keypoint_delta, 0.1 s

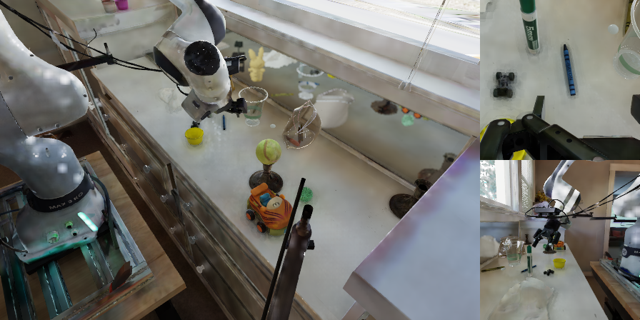R -51 506 744, 7 79 61, 100 -5 -5, 88. Camera 587, 0 69 73, 100 0 0

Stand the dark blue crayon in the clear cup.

R510509503476494494485499515
